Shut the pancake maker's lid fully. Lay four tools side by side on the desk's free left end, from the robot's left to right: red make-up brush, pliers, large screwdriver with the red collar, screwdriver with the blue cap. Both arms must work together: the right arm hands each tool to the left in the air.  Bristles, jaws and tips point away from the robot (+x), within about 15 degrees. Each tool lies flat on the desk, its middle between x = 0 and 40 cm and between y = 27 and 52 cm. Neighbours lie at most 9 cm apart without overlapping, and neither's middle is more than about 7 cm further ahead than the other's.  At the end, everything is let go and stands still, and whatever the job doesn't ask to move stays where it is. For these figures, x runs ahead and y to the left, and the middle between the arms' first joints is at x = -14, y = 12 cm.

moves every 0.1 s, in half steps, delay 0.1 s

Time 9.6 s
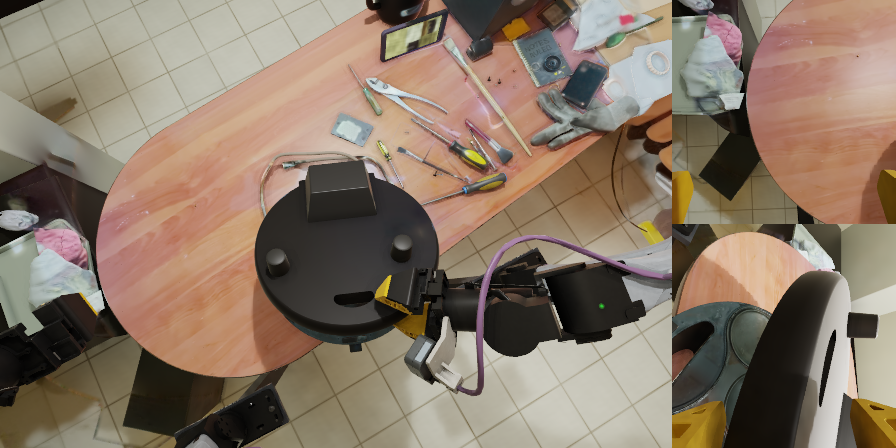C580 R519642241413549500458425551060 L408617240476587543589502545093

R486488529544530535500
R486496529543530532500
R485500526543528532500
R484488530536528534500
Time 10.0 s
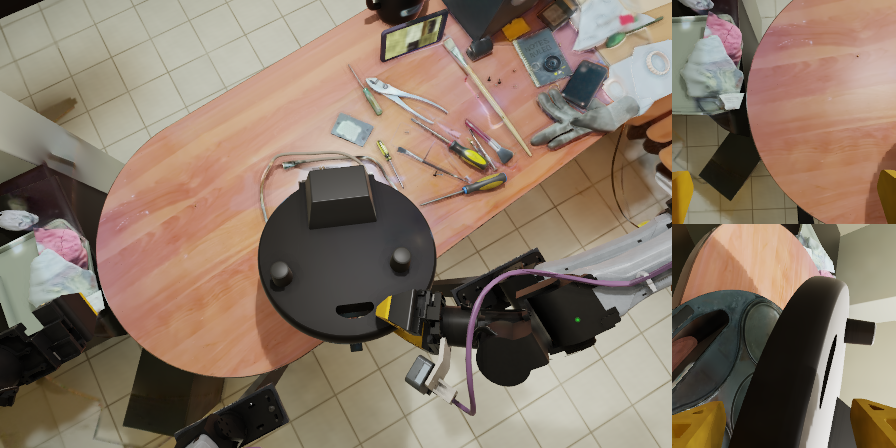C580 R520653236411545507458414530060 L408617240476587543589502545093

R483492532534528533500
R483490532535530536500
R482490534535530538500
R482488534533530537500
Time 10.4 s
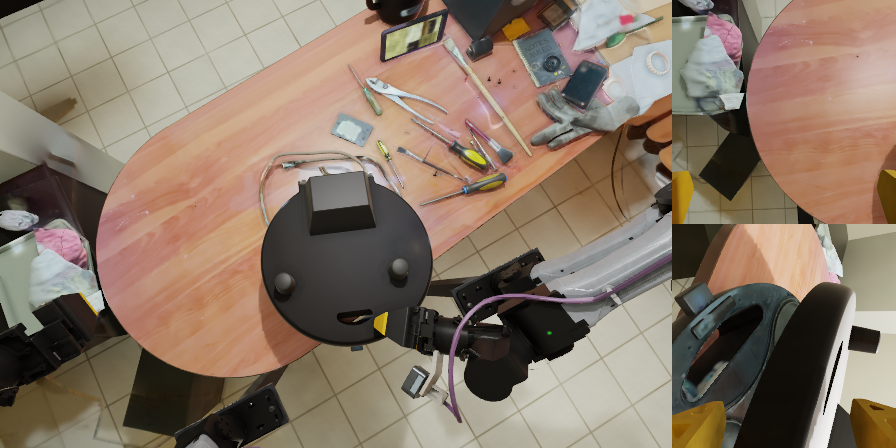C580 R520665233411545511456411512060 L408617240476587543589502545093

R485478537526530536500
R488468536521530539500
R493462534515530538500
R501472530510530534500
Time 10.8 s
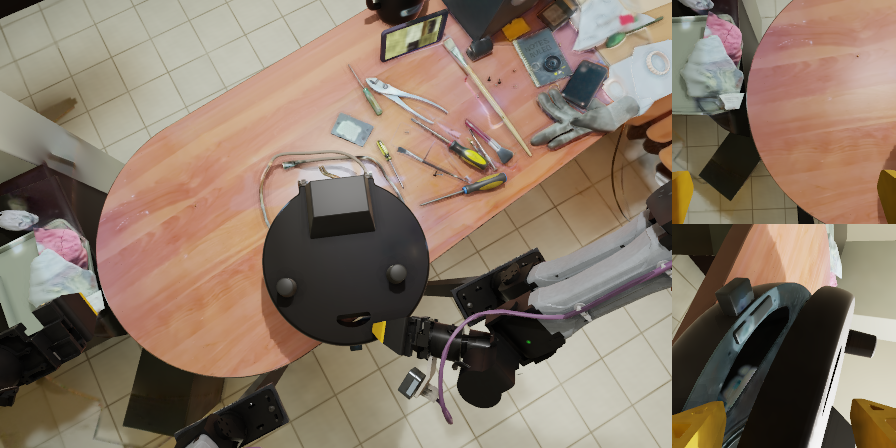C580 R520669233409538517462408503060 L408617240476587543589502545093

R511482526506526528500
R520490521504524523500
R528496516501520520500
R535500510499518514500
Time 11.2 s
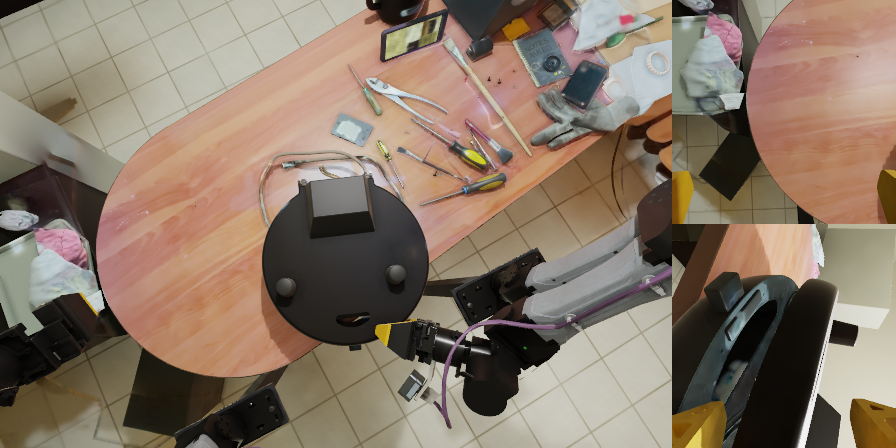C580 R522669231408533520466406500060 L408617240476587543589502545093

R536490512498520516500
R533474515497524518500
R531460514497526518500
R526446510496524520500
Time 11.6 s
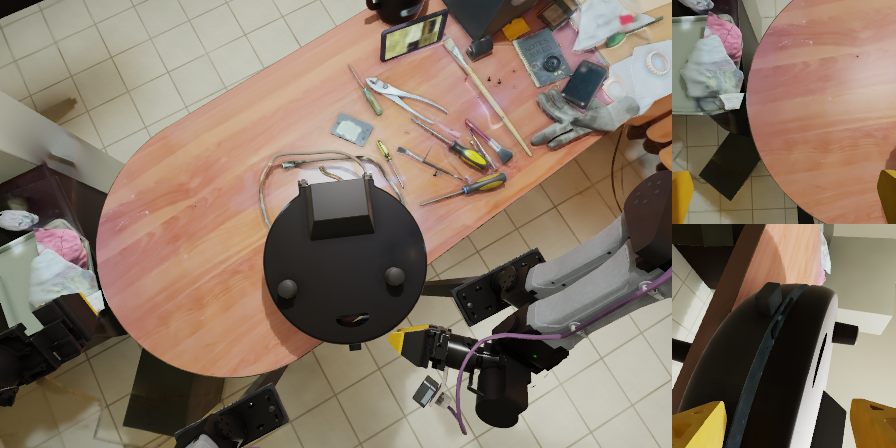C580 R528671227408534520465406500060 L408617240476587543589502545093

R523426513496524520506
R522414520499522519506
R516400526501520518500
R510392530501518520500
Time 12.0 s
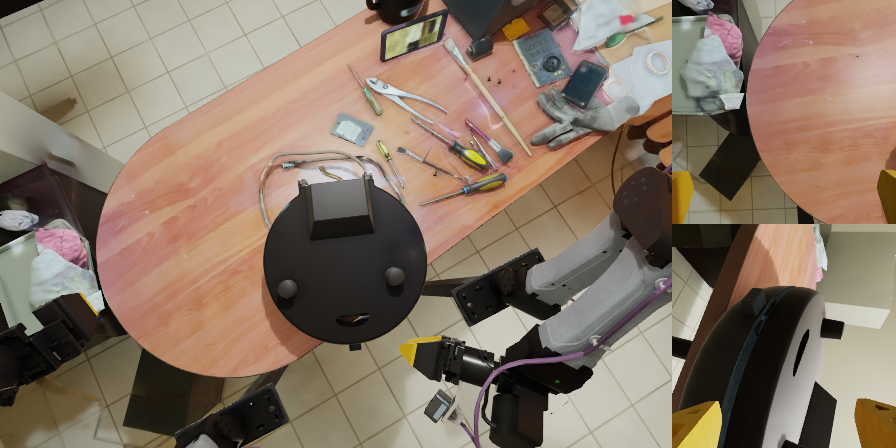C580 R531662225409535522465406504064 L408617240476587543589502545093

R506408533503516519500
R505422530506514517500
R502444527508512518500
R499454525505512519500
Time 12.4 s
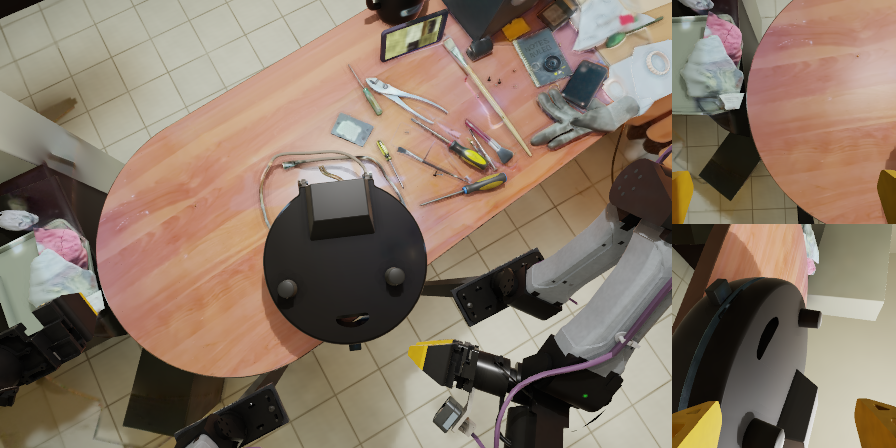C580 R533655226410535524464407503064 L408617240476587543589502545093

R498460521503510520500
R495458517500510522500
R494458515499510523500
R495456513497510523500
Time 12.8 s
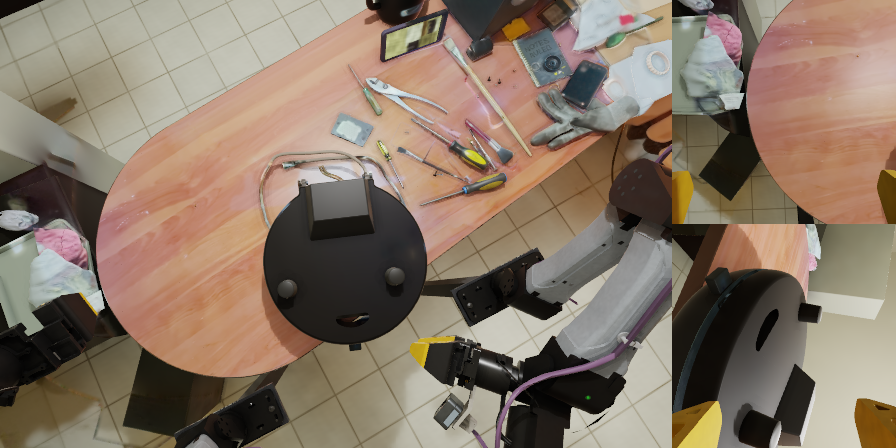C580 R533655227410535526464407502064 L408617240476587543589502545093

R495460513498508521500
R496466509500506517500
R497478507501504513500
R497488503503504508500
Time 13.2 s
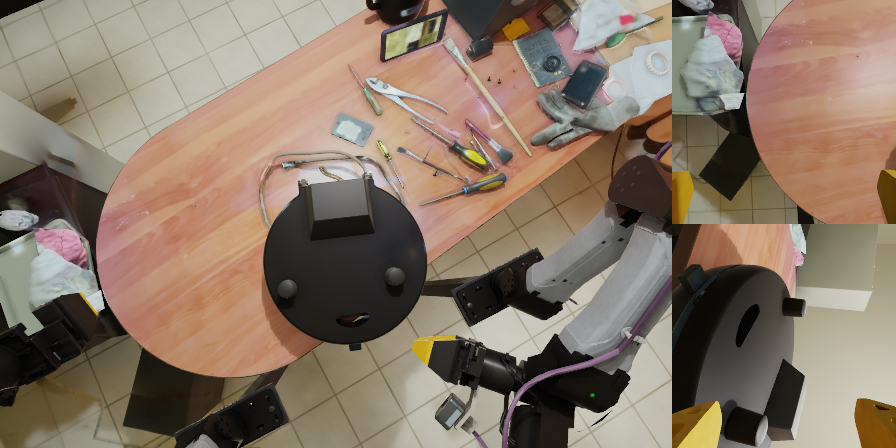C580 R532651228408528528472404504064 L408617240476587543589502545093

R497494501
hold
hold
R499504497
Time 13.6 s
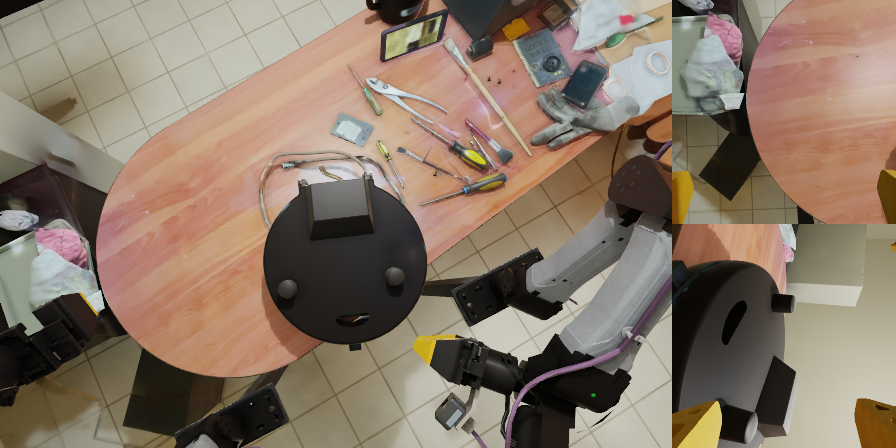C580 R532650229408526529474404504064 L408617240476587543589502545093

R499504497
hold
hold
hold
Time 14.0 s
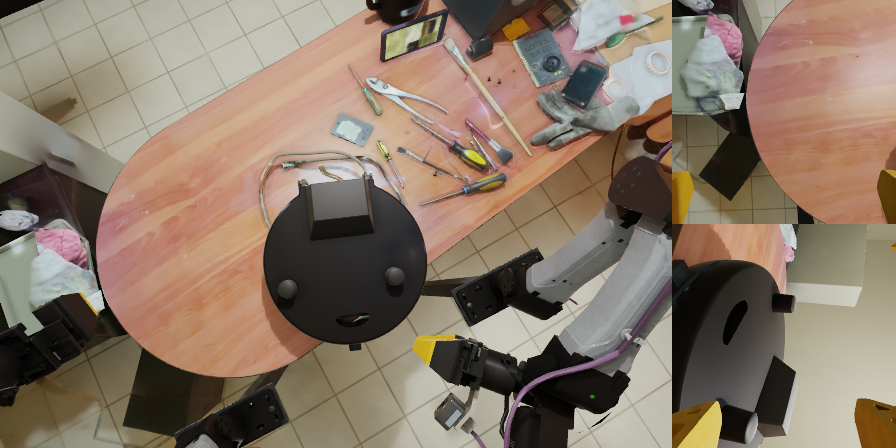C580 R532650229408526529473404503064 L408617240476587543589502545093

R498492506497502497500
R497484514496504494500
R497468535493510486500
R499460558492516477500
R504458577492518471500
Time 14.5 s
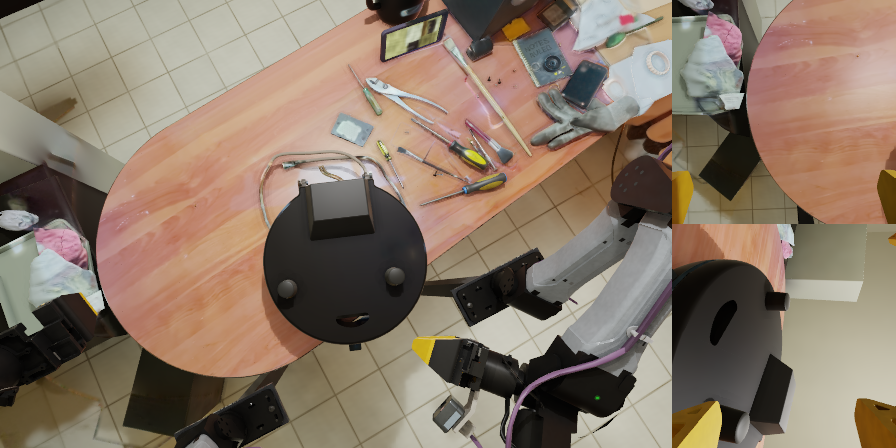C580 R530644232410529533473404510064 L408617240476587543589502545093

R510468582492516467500
R516482578497512464500
R523494578497508460495
R527500578495508459495
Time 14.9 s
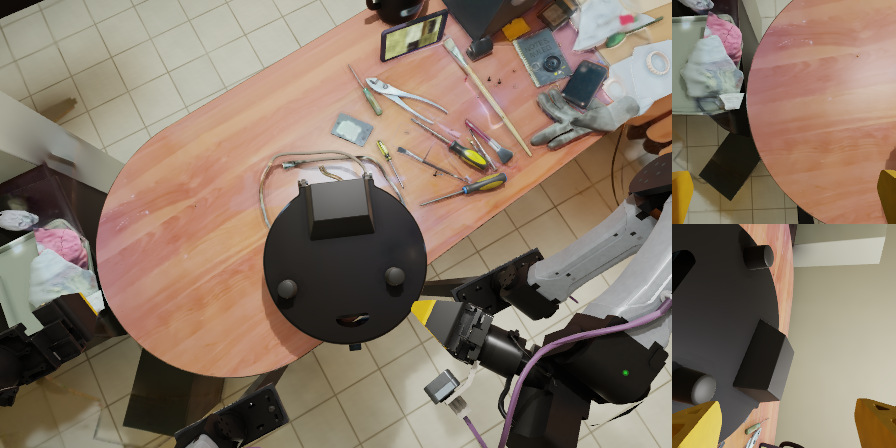C580 R531635247420542543465409524062 L408617240476587543589502545093

R526506569493504463500
R530510566491502464500
R532516566487502462500
R527516545489498468500
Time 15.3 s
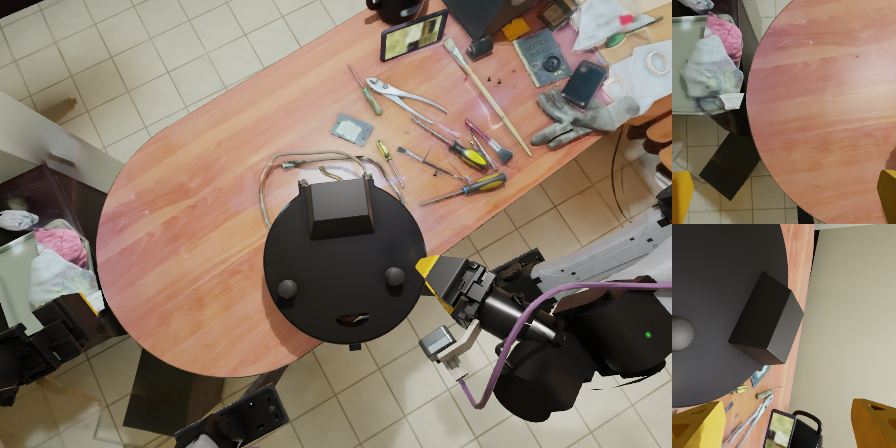C580 R534634260432553550458415532061 L408617240476587543589502545093

R526516538486494471500
R526520538483492472500
R530522553479498472495
R530520549478494474495
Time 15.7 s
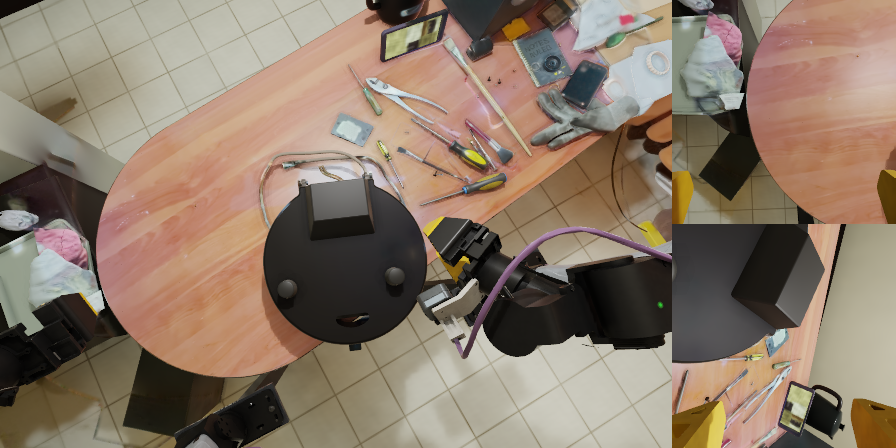C580 R539636272445565553452424543058 L408617240476587543589502545093

R526522538475490477500
R523524535472488478500
R522528537471488480500
R519534538470488479500
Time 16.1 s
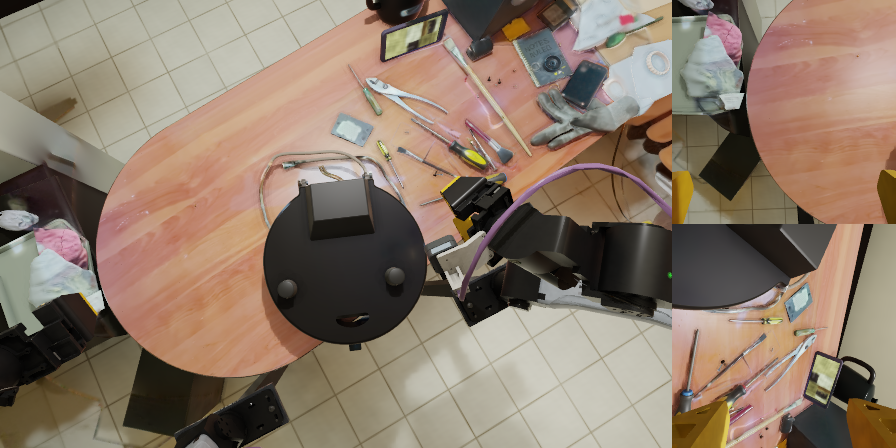C580 R546637285458575552451434556056 L408617240476587543589502545093

R506532517474482485500
R508530518474482490494
R513530522473486491494
R518526531475492492500
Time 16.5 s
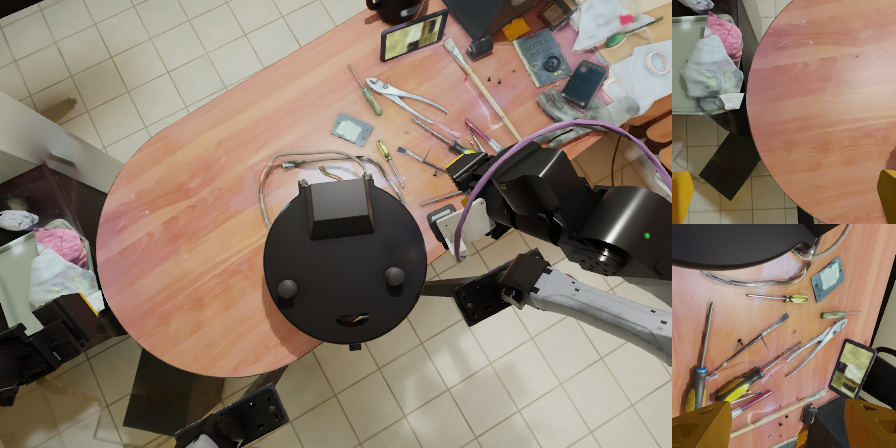C580 R551642293469584545448446566051 L408617240476587543589502545093

R520534532473494491500
R522538532473494493500
R525540534473498493500
R529542531473498493500
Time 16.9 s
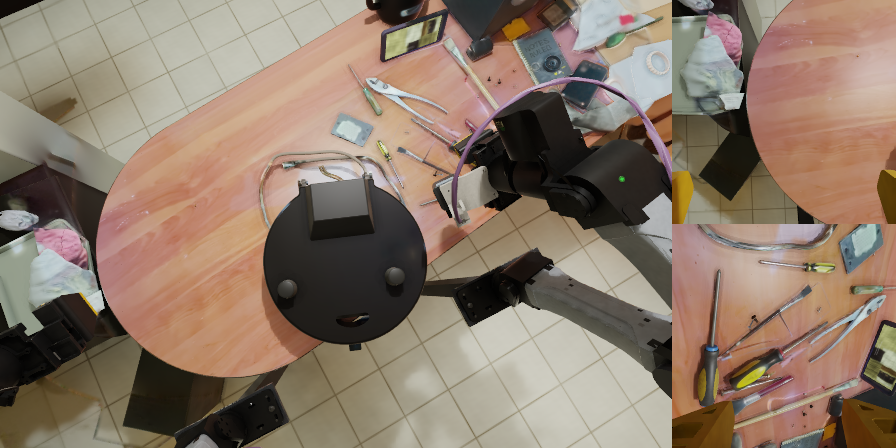C580 R558649303481591536450460577051 L408617240476587543589502545093

R531546530472498495500
R534548529471502497500
R536552523471502497493
R536556517472504500493
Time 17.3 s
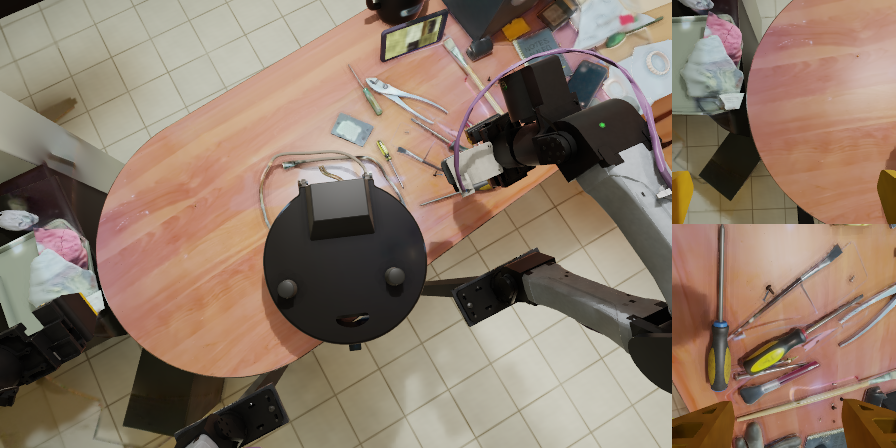C580 R566657311491596525454474585048 L408617240476587543589502545093

R539556516474504500500
R541562506476506501500
R539566499476508501500
R537566489478508502500
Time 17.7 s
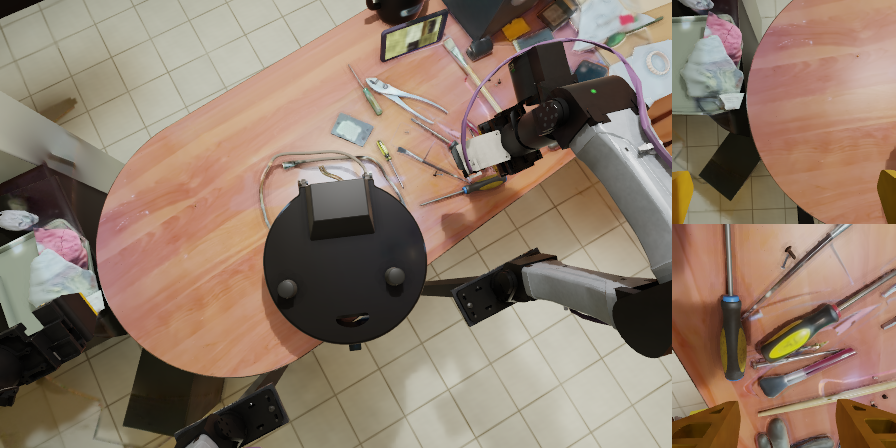C580 R575664315497599515461485591045 L408617240476587543589502545093

R525558482480504503500
R521556474480502503500
R518550471481500503500
R520550467481502503500
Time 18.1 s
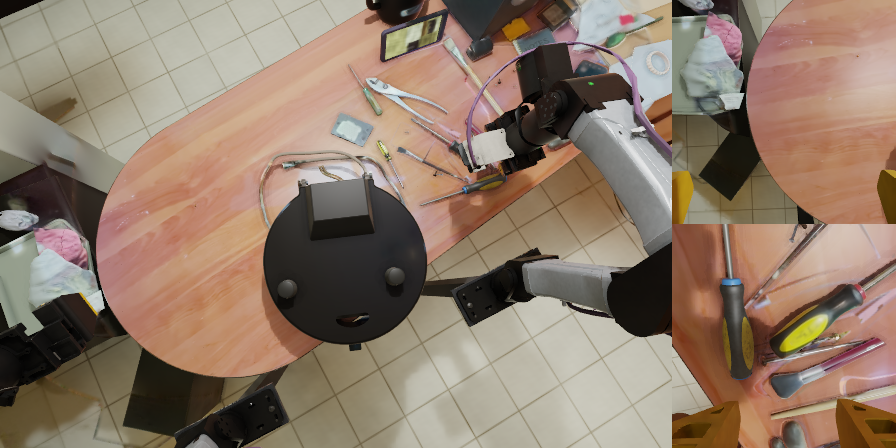C580 R580670315499600510467491594045 L408617240476587543589502545093

R517546468482500501500
R512542470484500502500
R507536471486498503500
R506536468485498505495
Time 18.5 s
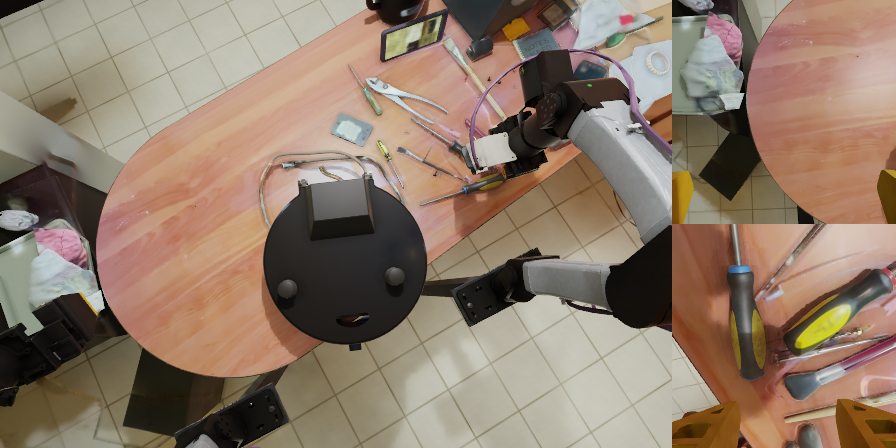C580 R583674314501600506470494595045 L408617240476587543589502545093

R507534466485498505495
R505536465485498505500
R506536464483498504500
R503532467485498505500
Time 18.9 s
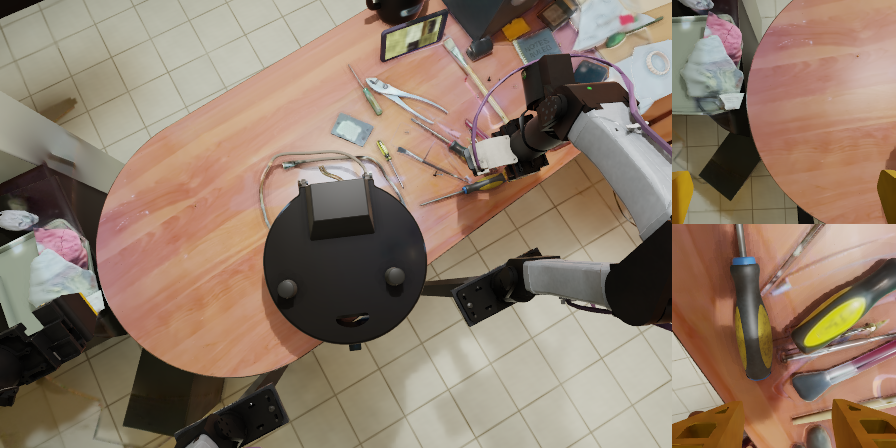C580 R585676313502600505471496596041 L408617240476587543589502545093

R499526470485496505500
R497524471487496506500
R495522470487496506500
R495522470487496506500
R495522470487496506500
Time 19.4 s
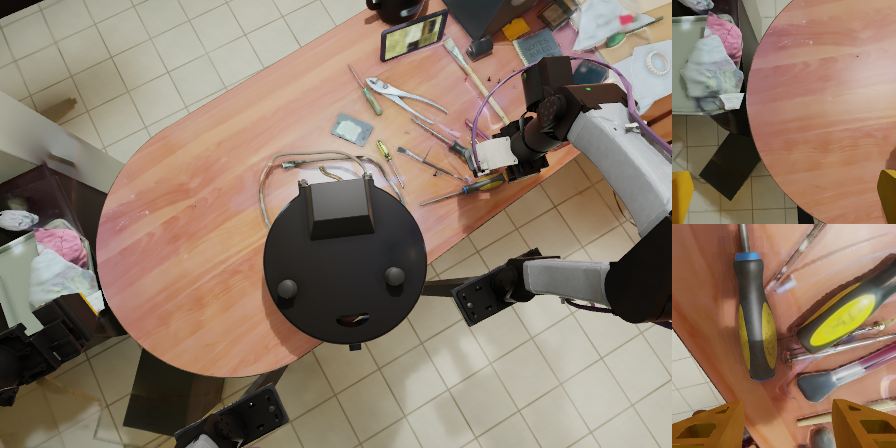C580 R586677312503600503471498596041 L408617240476587543589502545093

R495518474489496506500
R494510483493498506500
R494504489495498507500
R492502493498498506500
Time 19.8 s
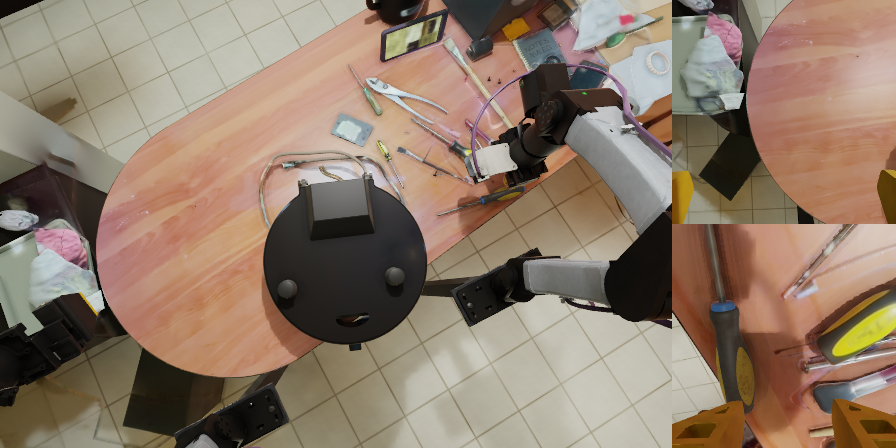C580 R586679310502600500470500595041 L408617240476587543589502545093

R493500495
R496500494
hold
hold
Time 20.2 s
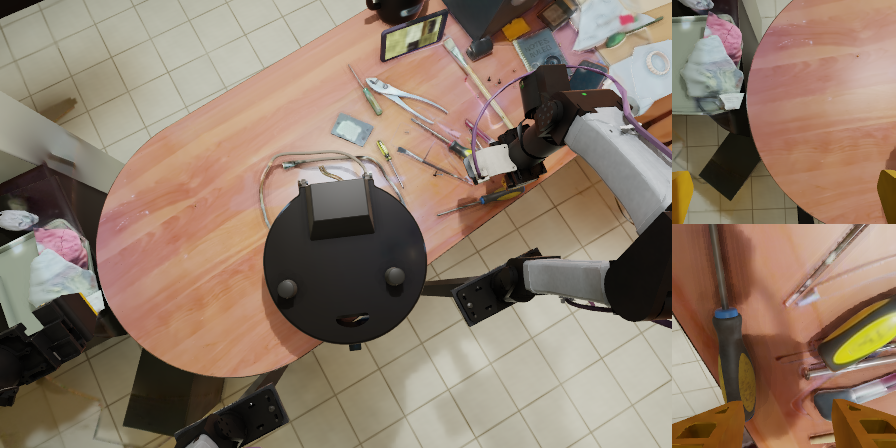C580 R585679310500600499470500595041 L408617240476587543589502545093

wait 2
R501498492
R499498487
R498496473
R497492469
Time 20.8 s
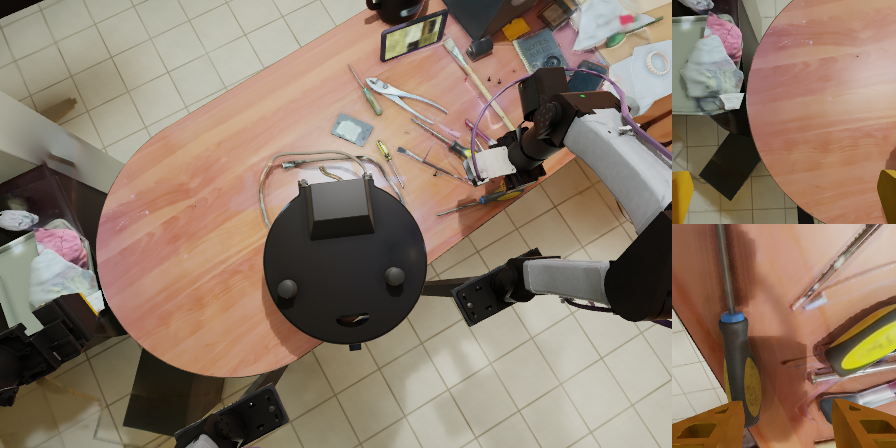C580 R585680308500600498470502595041 L408617240476587543589502545093

R498490473
R496490477503502499500
R496494479
R496494477
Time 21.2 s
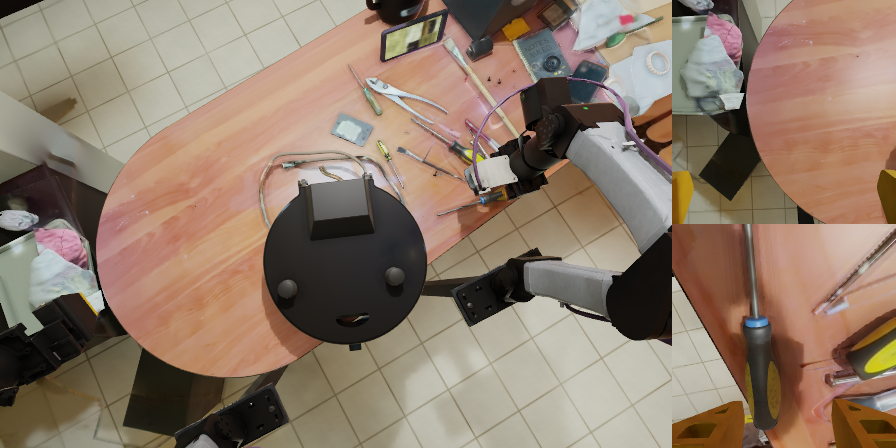C580 R585680303500600498469501595041 L408617240476587543589502545093

R496492479
R496492483
R496494483
R497494481
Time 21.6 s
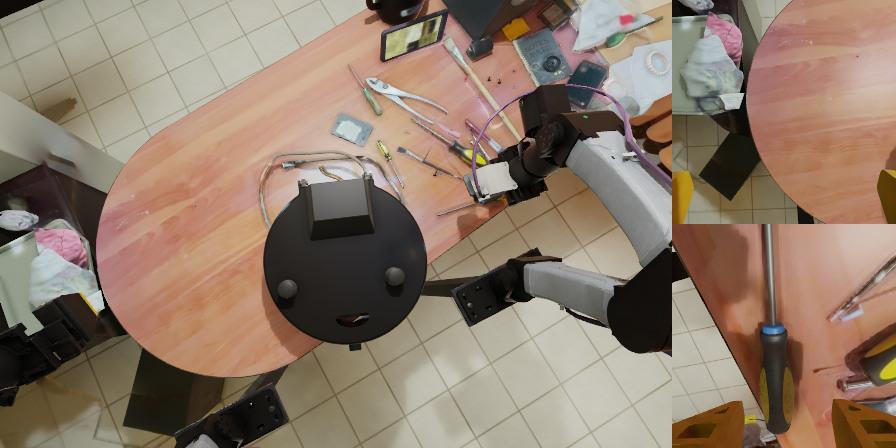C580 R585680301500600499469501595041 L408617240476587543589502545093

R497494486
R497492492
R497494497
R499494497
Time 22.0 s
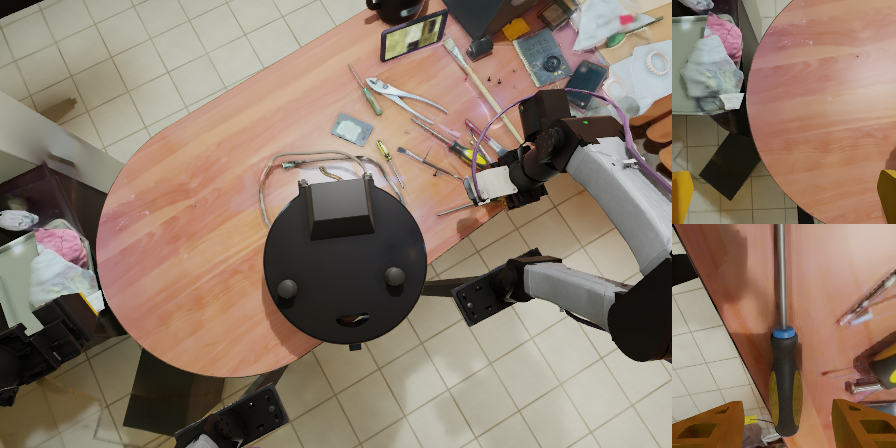C580 R585680299500600498469501595041 L408617240476587543589502545093

R499494497
R499494497
R499496497
hold
hold
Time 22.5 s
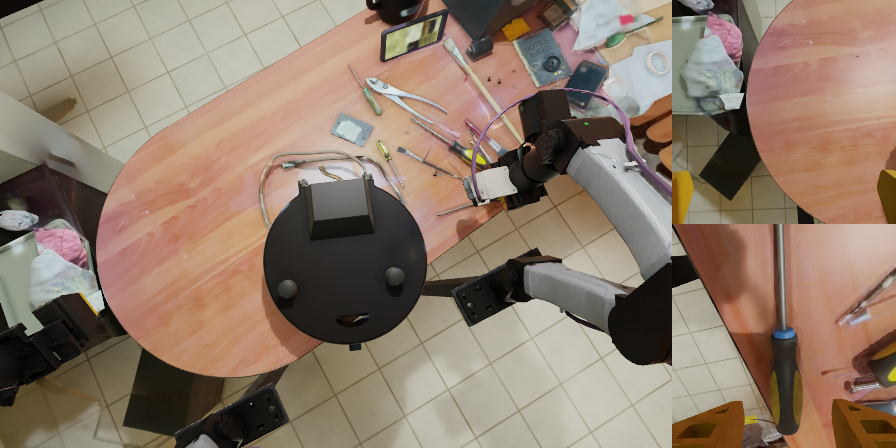C580 R584679299500600499470501595041 L408617240476587543589502545093

hold
hold
hold
R502508501
R500518500
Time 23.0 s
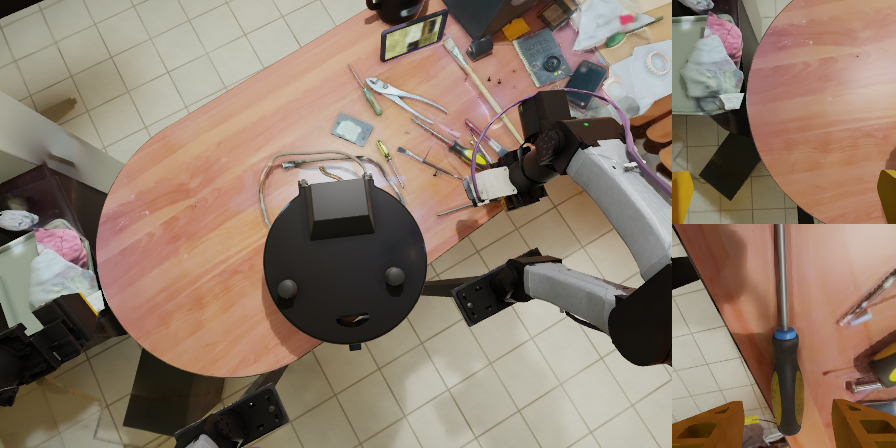C580 R584679299500600499471501596041 L408617240476587543589502545093

R499536502
R499544508
R498542516506500500500
R497540523506498500500
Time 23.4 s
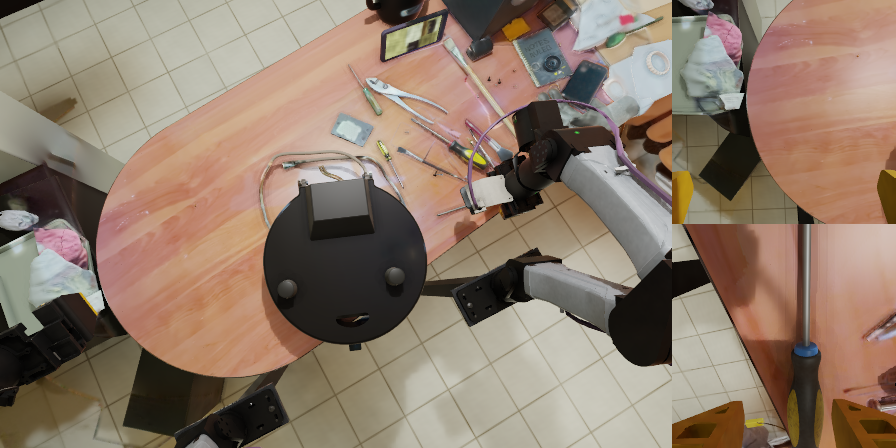C580 R584685295500600496470504595041 L408617240476587543589502545093

R499536525506498500500
R499534525506498500500
R499528523506498500500
R498526521506498500500
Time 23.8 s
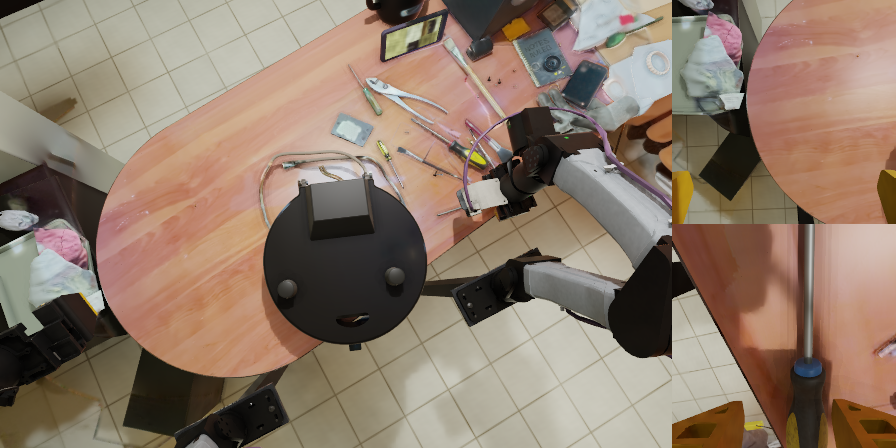C580 R584689296500600496470504595041 L408617240476587543589502545093

R499520519506498500500
R499522519
R499524519
R500522517
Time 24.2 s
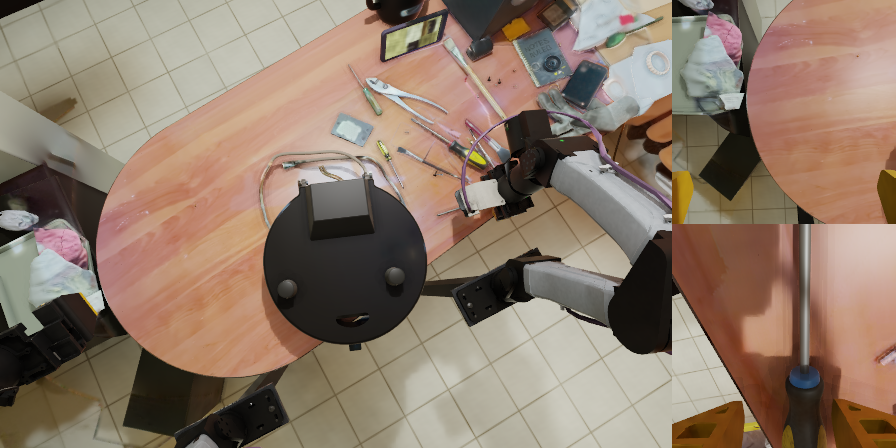C580 R584692296500600497470503595041 L408617240476587543589502545093

R500518515
R500512517
R500510517
R499508514
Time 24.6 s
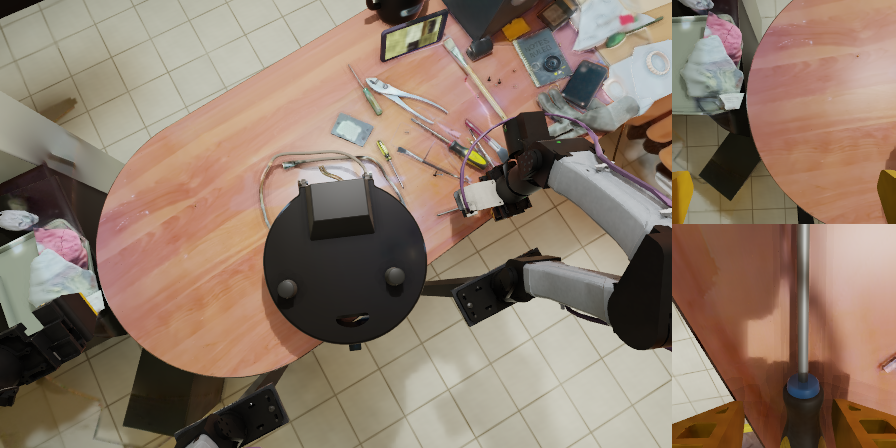C580 R584692297500600498470502595041 L408617240476587543589502545093

R499508513
R500506511
R501504509
R500502506
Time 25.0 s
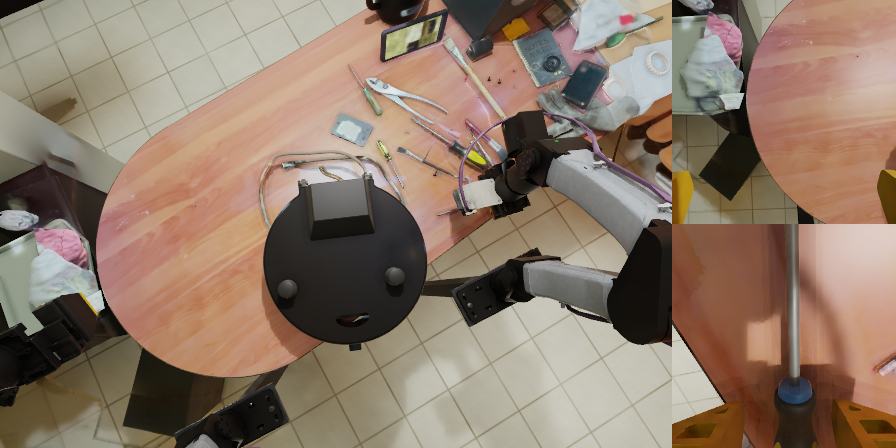C580 R584693298500600499470501596041 L408617240476587543589502545093

hold
hold
hold
R501500498500500500460
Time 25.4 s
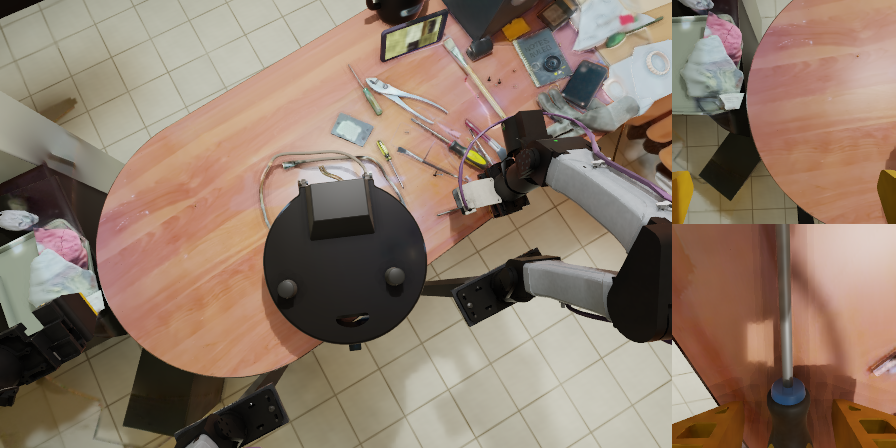C580 R584694299500600499470501595029 L408617240476587543589502545093

R501500498500500500460
R501500498500500500484
R501500498500500500485
R501500498500500500485
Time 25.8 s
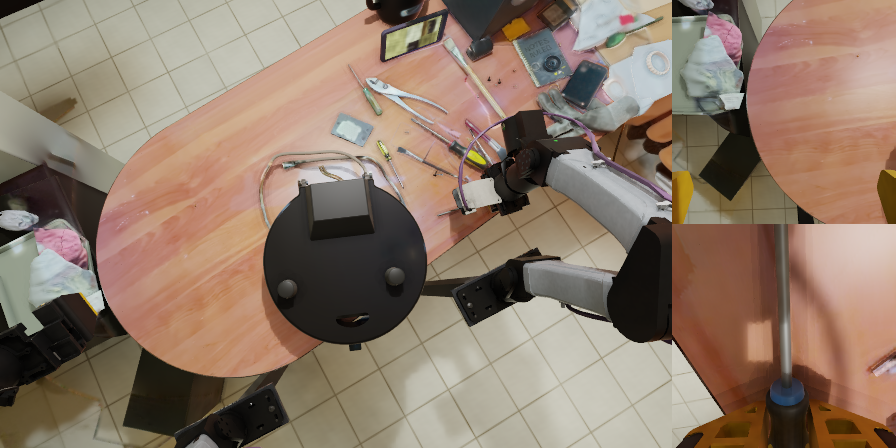C580 R584693298500600499470501595015 L408617240476587543589502545093

R501500498500500500485
R501490498
R501480498
R501448498
R500416500
R500402504
R500408504
R502442490
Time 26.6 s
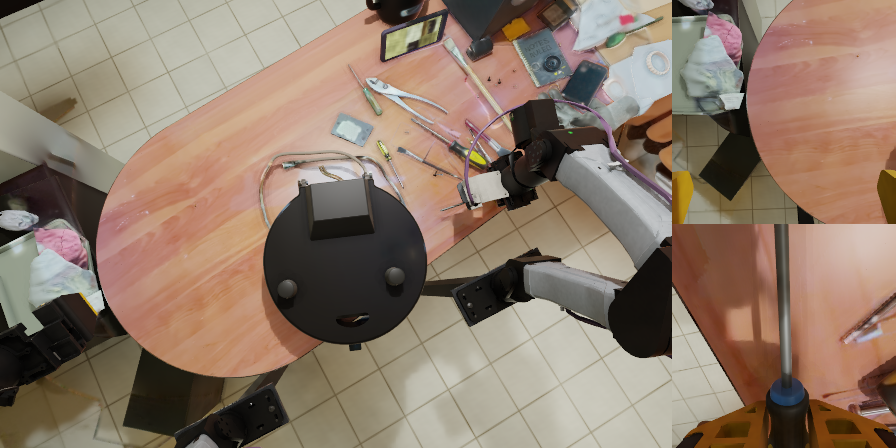C580 R584683301500600502469498595015 L408617240476587543589502545093

R502466484494502500490
R501476487
R500476496
R499476502
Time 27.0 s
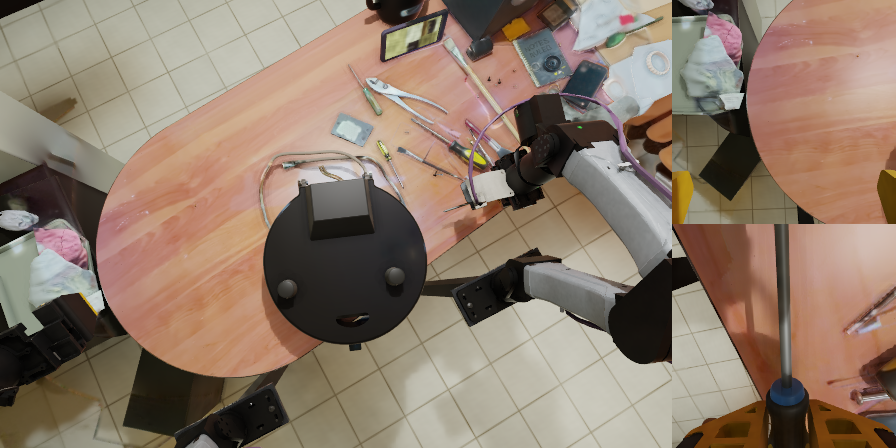C580 R584681298500600498469502595015 L408617240476587543589502545093

R500476504
R500480506
R499488504
R500496500
